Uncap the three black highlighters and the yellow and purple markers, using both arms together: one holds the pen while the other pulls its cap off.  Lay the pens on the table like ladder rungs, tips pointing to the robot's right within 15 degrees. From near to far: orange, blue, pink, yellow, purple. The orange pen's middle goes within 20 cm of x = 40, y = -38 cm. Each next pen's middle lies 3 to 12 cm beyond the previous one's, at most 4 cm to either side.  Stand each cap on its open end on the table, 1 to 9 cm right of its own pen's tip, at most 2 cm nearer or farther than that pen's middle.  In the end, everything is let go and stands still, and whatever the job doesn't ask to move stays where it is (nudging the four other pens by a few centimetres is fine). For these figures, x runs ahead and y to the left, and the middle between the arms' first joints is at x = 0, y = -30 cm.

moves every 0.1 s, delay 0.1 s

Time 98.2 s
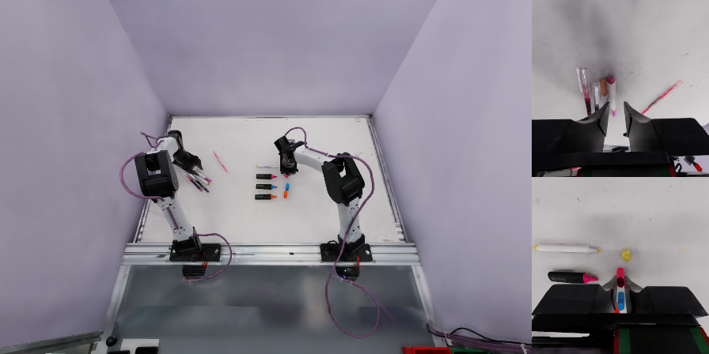C561 R522742389500594534600500501015 L412740392502599515550486586028

R504507496
R504507496
R504507496
R504507496
R504507496 L500499501
R504507496
R504507496 L500502500
R504507496 L500505499498500500500
R504507496 L501508499
R504507496 L501511498497500500500
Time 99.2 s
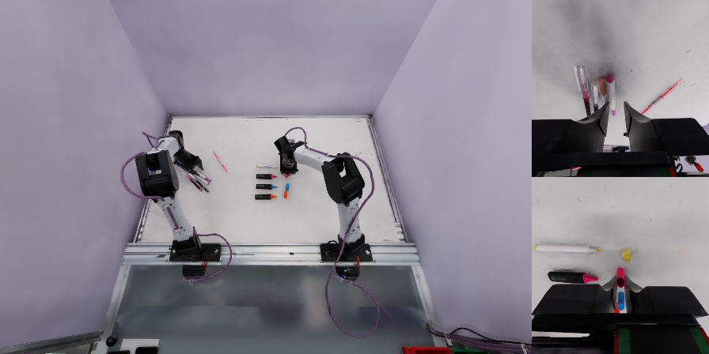C561 R522742389500594534600500501015 L413741391502599514550487586028

R504507496 L501509498
R504507496 L500509498497500500500
R504507496 L500509498
R504507496 L500510498497500500500
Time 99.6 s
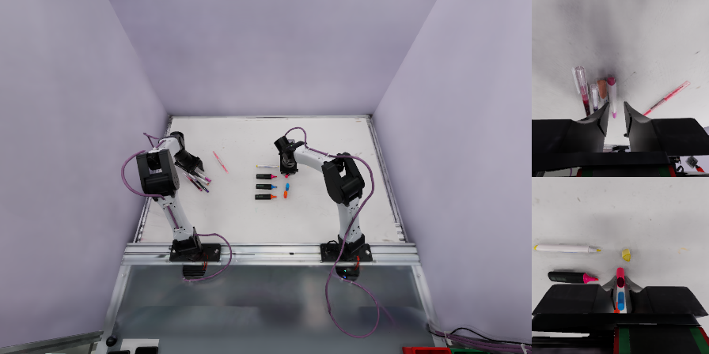C561 R522742389500594534600500501015 L413743391503599512550489586028

R504507496 L500510498497500500500
R504507496 L500511497497500500500
R504507496 L500500500500500500500
R504507496
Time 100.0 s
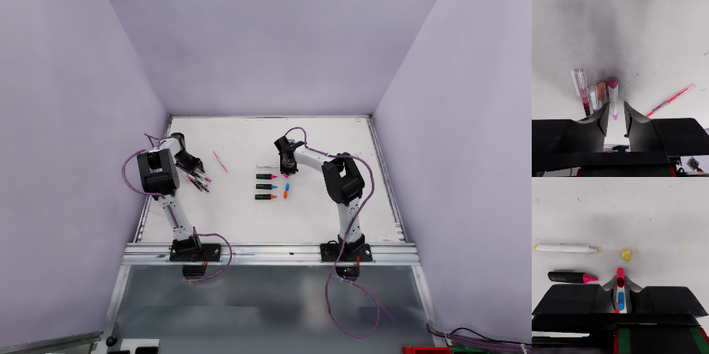C561 R522742389500594534600500502015 L414744390503599510550490586028

R504507496 L500499500
R504507496 L500498500
R504507496 L499498500
R504507496 L499497500
R504507496 L499496500
R504507496 L498495501
R504507496 L498494501
R504507496 L498493501
R504507496 L498493501
R502503497 L497497502500500500478
R500499499 L497500502499500501478
R500499499498501498540 L497501502499500500486
R500498499498501498540 L497502502499500500495
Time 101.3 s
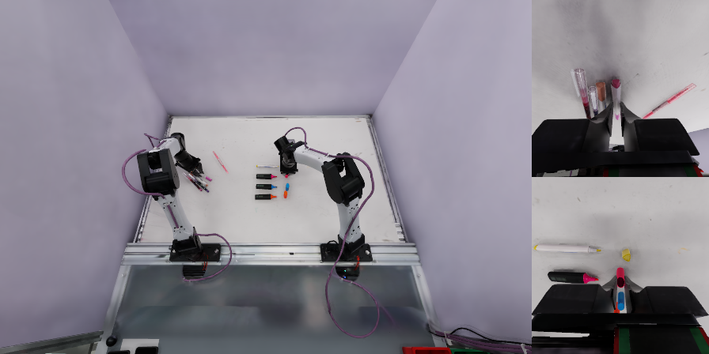C561 R522742389500594534600500502016 L414744390503599510550490586012

R500496499498501499535 L497491502499500500495
R498488502 L497480503499500500495
R497472505 L502460504498499499490
R497460505 L506443507499498499490
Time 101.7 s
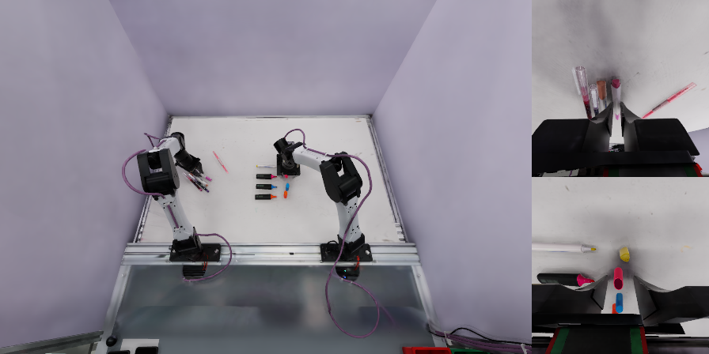C561 R523745387502595530600497502054 L414743390503600509550491586012

R495448506503501511500 L522437509498494496490
R495441506505502519500 L539437508496491493490
R495444505505503524500 L550452506495490491490
R495449507505503526500 L552467506495489491490
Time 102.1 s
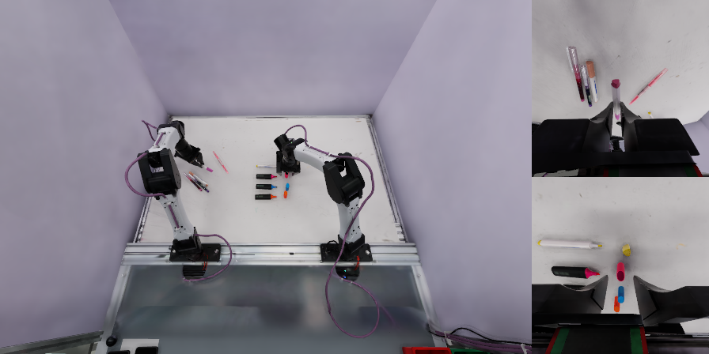C561 R522737387497595531600502502054 L419729395506599508546490588012

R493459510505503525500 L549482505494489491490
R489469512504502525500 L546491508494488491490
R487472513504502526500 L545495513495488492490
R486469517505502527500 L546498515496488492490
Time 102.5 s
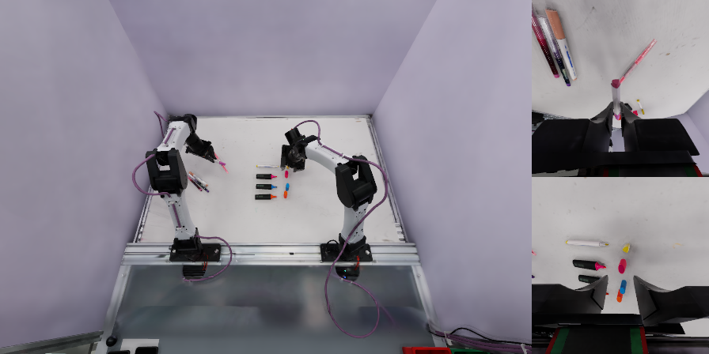C561 R523731389482593532598520498054 L435724397513599505538490592012

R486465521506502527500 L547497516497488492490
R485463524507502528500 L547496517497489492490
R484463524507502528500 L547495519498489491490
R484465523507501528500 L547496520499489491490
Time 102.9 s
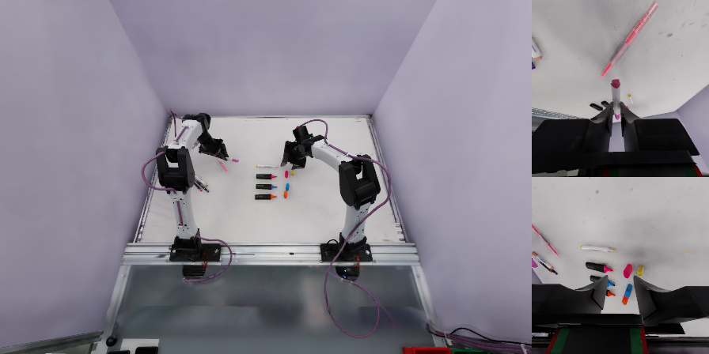C561 R521730393466588533593537495054 L449725401519598502530492595012

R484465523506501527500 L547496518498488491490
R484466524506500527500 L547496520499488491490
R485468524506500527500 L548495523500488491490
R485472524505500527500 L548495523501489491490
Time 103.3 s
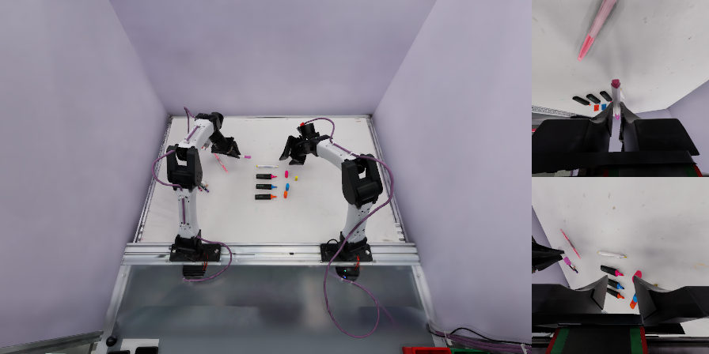C561 R519725399451579537583555494054 L463726404525597501521494598012

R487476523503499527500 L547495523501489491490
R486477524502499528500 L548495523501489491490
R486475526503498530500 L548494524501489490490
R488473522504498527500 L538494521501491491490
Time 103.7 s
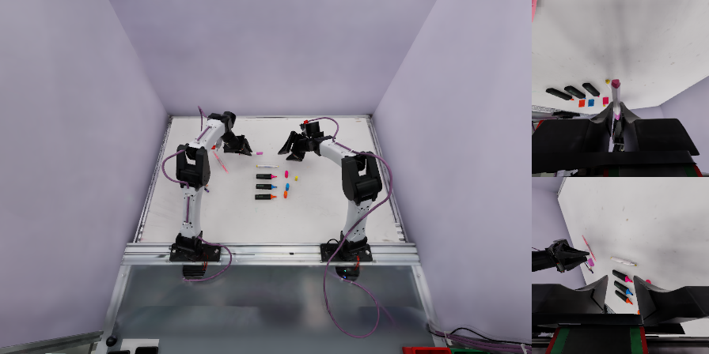C561 R516724405437568539571570492054 L477727408530595502512494599012

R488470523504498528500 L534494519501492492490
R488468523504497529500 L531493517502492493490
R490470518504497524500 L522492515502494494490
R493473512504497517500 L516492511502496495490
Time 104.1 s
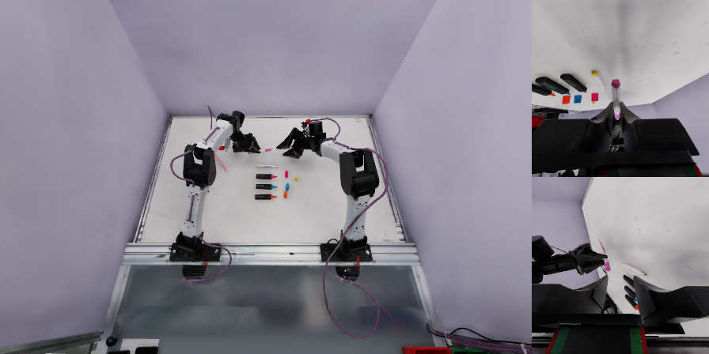C561 R514723411425553540555583491054 L487728411535594504504495600012

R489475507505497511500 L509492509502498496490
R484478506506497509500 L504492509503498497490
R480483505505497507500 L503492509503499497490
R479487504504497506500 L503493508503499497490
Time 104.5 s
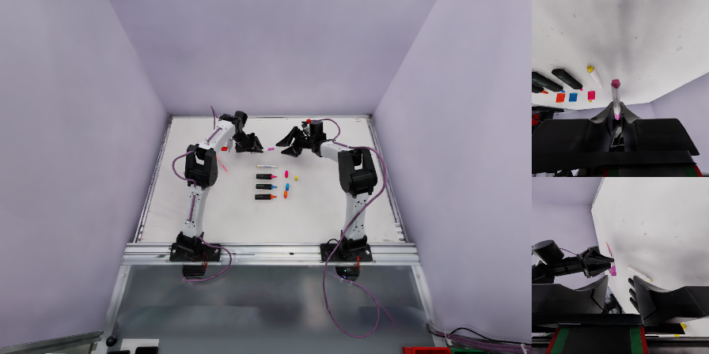C561 R512722413422547541548587491054 L489728412536593504502495600012

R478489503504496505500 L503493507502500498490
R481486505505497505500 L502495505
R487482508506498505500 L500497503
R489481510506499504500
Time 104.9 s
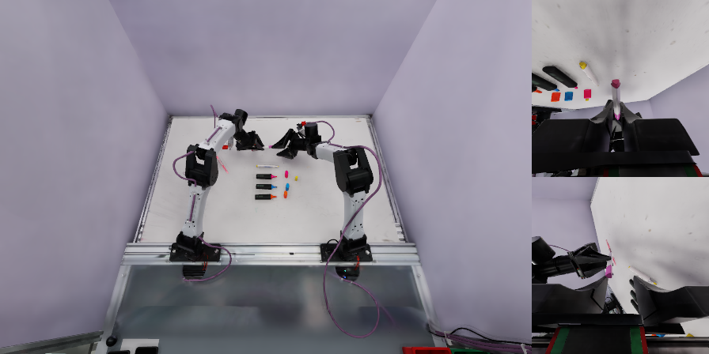C561 R507724412421547539547588490054 L490726414538592507501492600012

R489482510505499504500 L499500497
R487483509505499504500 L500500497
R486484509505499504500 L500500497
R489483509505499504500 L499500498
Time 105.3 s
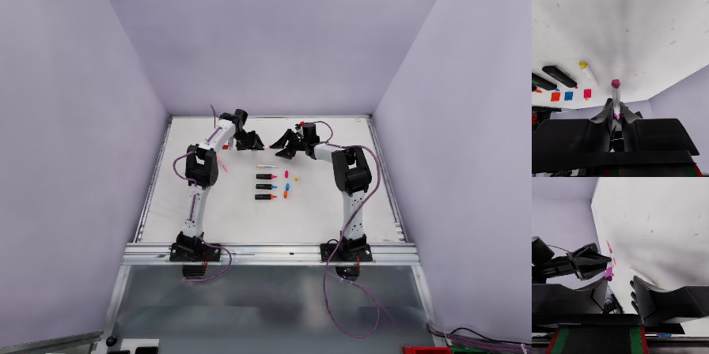C561 R505725412420546539546588490054 L490726414538592507501492600012

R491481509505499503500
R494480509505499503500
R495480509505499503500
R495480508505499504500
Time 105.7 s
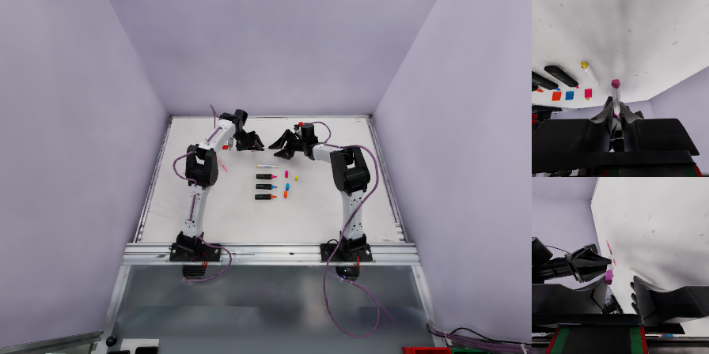C561 R504726412420546539546588490054 L490726413538592506501493600012

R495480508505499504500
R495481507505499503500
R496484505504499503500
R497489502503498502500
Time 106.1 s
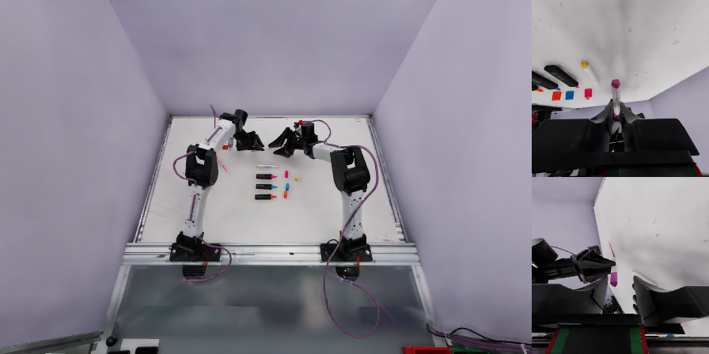C561 R503723414420544541545589493054 L490726413538592506501493600012

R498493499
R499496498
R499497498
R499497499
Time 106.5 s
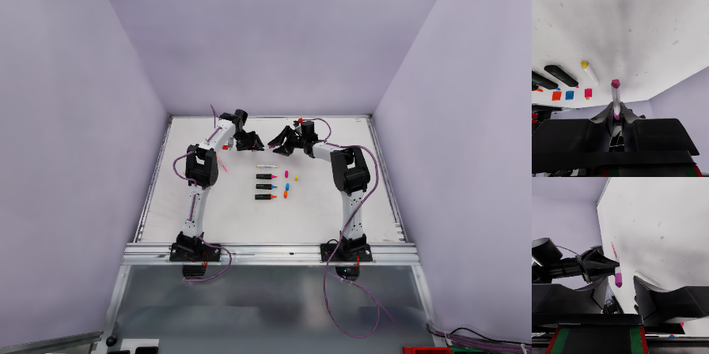C561 R503721415419543541544589494054 L490726413538592506502493600012

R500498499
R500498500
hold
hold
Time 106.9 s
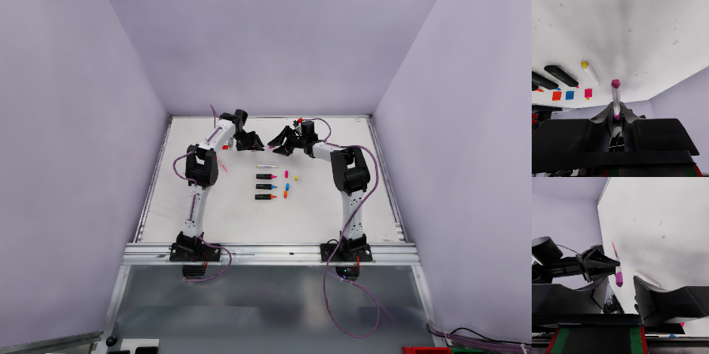C561 R503721415419542540544590495054 L490726413538592506502493600012

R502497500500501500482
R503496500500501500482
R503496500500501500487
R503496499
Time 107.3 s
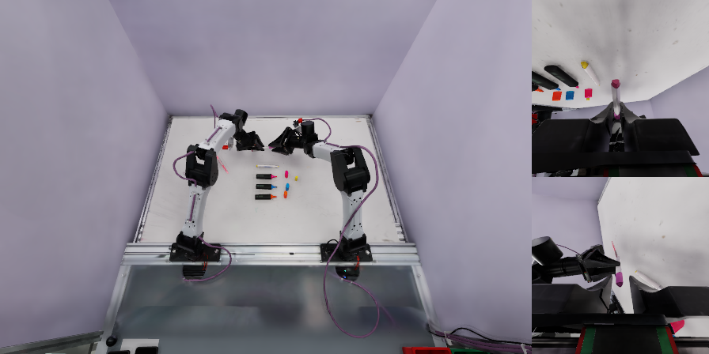C561 R503721415419542540544590495036 L490726413538592506502493600012

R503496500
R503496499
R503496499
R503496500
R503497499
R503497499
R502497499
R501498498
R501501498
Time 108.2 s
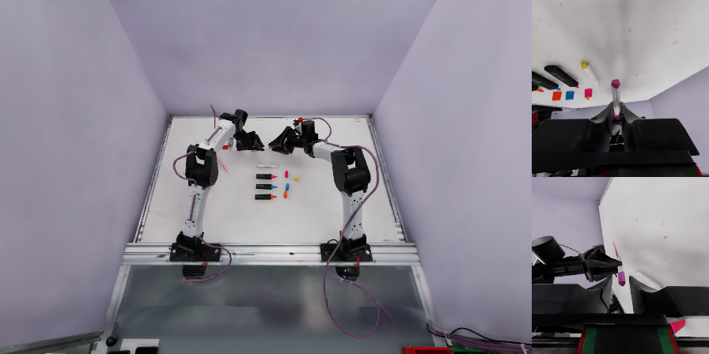C561 R503720415419542540544590496036 L490726413538592506502493600012

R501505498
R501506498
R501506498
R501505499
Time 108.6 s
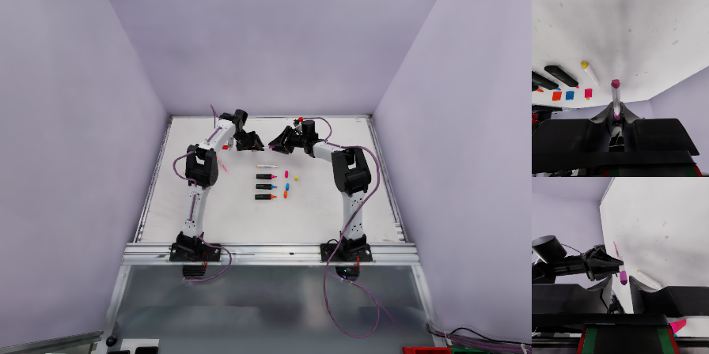C561 R503719414418541540544590496036 L490726413538592506502493600012

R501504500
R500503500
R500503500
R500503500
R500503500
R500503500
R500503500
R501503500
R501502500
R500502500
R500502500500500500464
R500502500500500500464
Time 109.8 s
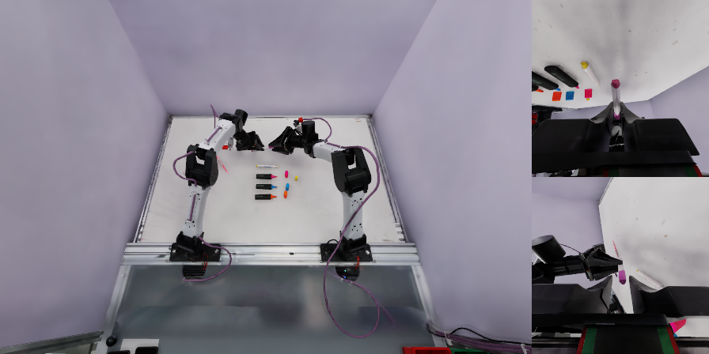C561 R503720414419542540544590495030 L490726413538592506502493600012

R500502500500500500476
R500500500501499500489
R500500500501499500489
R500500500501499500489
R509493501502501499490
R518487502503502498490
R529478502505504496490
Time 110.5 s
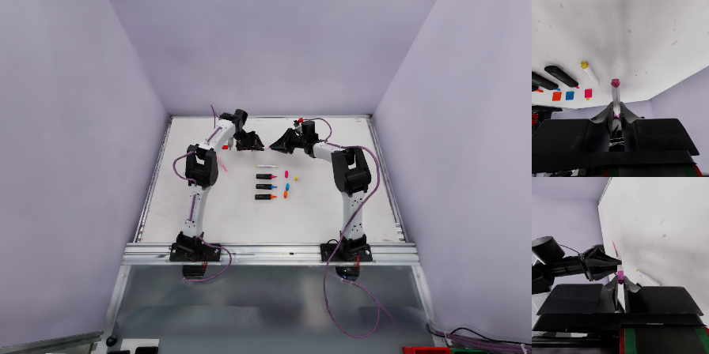C561 R503720414419542540544590494012 L490726413538592506502493600012

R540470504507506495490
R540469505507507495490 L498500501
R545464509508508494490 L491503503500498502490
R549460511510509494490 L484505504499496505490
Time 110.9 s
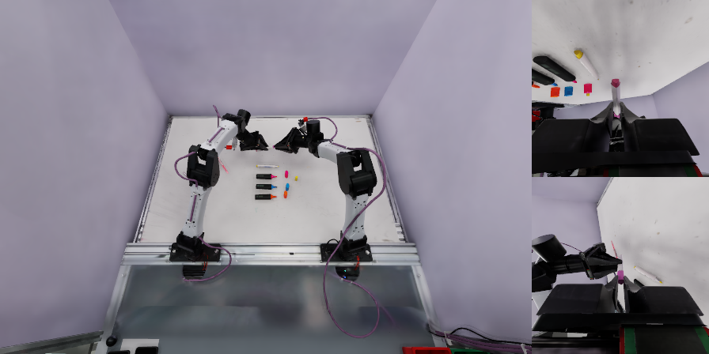C561 R509717412421545542547588495012 L496725412544590506505491599012

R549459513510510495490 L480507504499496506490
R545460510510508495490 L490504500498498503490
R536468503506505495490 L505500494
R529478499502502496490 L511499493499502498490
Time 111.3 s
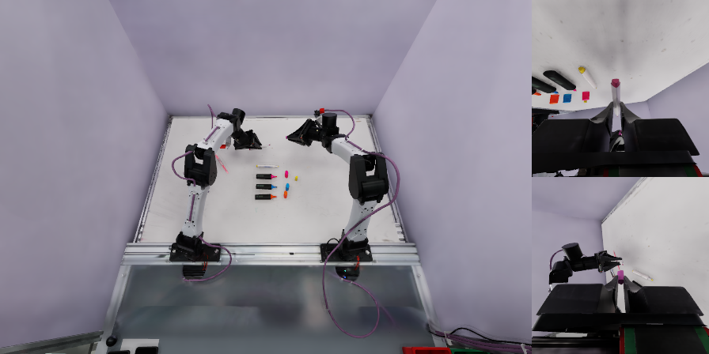C561 R523706417427543554550587498012 L487727416536593508499491600012

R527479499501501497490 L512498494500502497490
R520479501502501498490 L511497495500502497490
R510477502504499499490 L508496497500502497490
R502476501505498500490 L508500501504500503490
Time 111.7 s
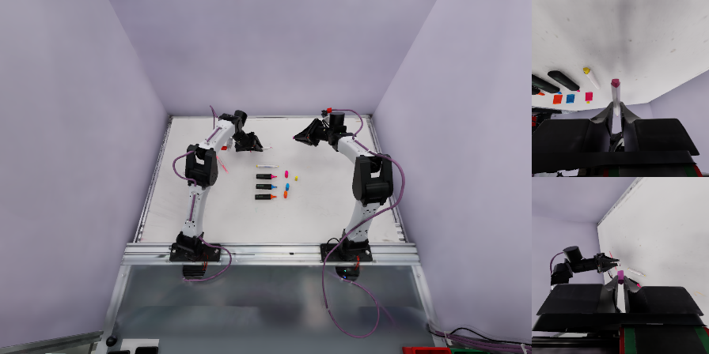C561 R531706417431547555553585494012 L489728413536593506501494600012

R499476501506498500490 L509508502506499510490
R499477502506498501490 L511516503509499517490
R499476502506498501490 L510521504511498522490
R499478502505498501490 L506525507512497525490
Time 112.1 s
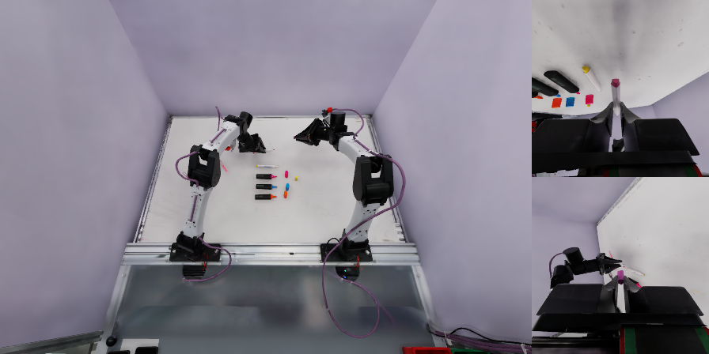C561 R531704416430547554553585495012 L493730412529595508504491599012

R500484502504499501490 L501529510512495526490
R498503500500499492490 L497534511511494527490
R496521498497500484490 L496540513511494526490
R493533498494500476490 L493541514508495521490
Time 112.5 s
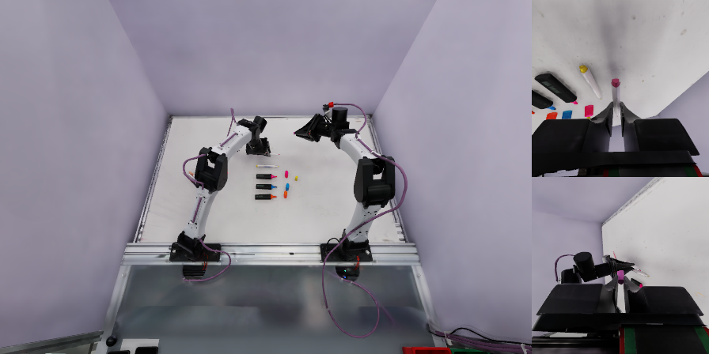C561 R531698417430545556554584501012 L498734410510598517507482598012

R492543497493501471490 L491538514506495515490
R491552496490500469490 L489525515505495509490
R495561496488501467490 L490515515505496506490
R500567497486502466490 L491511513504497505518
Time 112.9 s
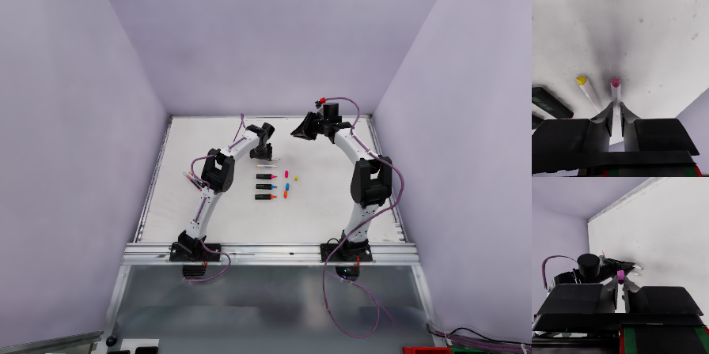C561 R527700417440558554571570503012 L499742410498598520509480598012

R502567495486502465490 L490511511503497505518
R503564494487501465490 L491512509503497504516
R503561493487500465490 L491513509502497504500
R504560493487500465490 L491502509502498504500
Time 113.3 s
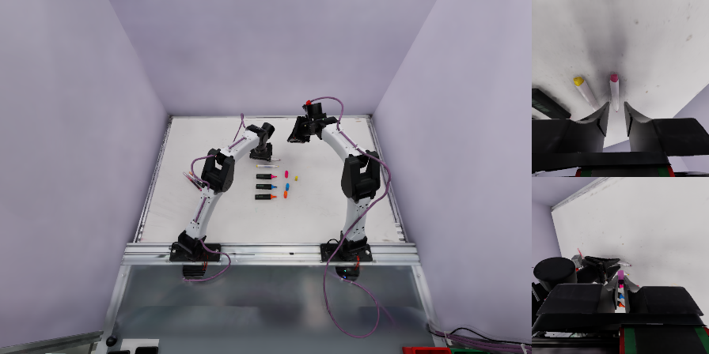C561 R524711416457576549587548501012 L499742411498598522508478597029

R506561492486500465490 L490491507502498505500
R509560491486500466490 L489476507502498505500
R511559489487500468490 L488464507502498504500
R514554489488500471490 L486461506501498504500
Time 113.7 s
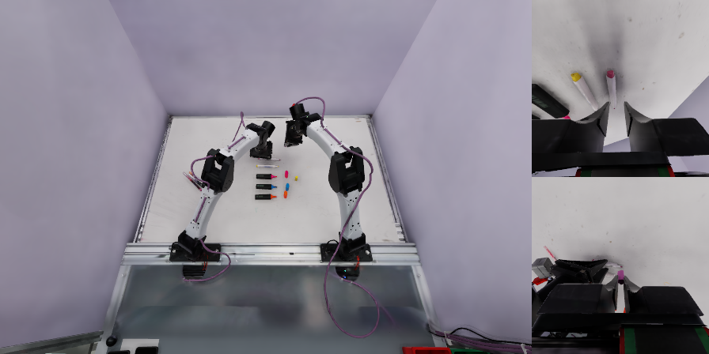C561 R521721417477588542597525501012 L499738412499597523508477597029

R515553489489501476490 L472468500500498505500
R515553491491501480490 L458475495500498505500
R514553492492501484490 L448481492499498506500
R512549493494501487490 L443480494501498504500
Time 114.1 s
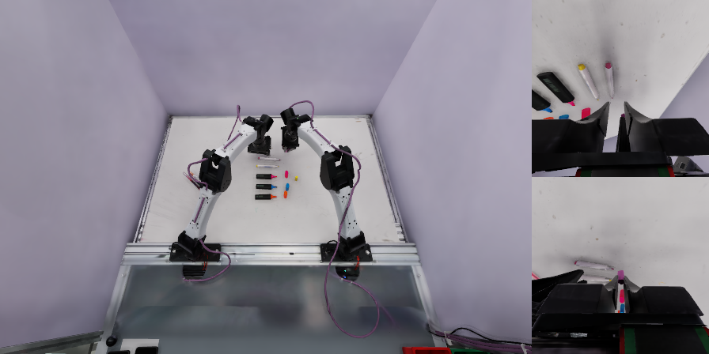C561 R522731415491593536600509502012 L495729410497598522507478597029

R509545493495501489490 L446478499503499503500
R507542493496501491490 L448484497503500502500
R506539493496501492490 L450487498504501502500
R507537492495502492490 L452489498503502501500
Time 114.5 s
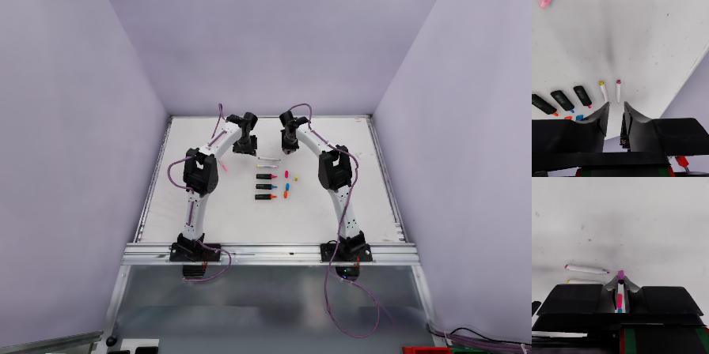C561 R523735415495593535600505502012 L479723407495598520505480598029

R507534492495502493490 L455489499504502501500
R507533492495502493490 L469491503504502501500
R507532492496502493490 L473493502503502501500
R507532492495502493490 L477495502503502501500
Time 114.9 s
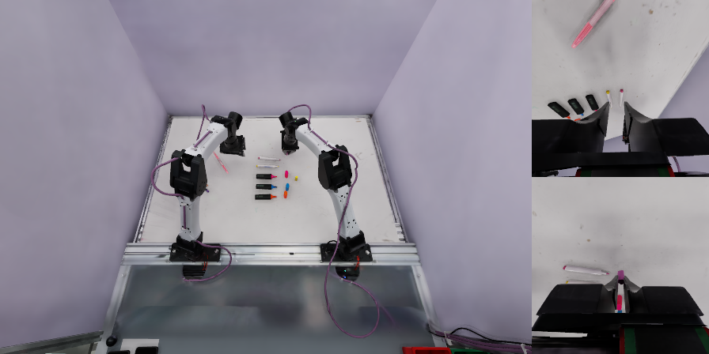C561 R523736416495593535600504502012 L467720405495598522505479598029

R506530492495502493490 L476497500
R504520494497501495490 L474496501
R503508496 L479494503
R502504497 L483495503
